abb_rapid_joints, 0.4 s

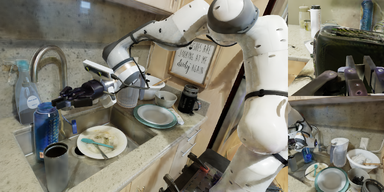R joints -17 31 31 -114 75 103 40, 511 367 385, -23 97 -6, 97 23 2, 18. Camera 39 533 652, 58 -71 -40, -71 -68 17
MoveAbsJ [-16.7,30.9,31.1,-113.5,75.4,103.4,40.0], vmax, fine, tool0;
g_MoveTo 17.5;

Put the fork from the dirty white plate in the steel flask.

MoveAbsJ [-15.9,35.1,32.7,-112.1,80.8,105.2,38.0], vmax, fine, tool0;
g_MoveTo 0.0;
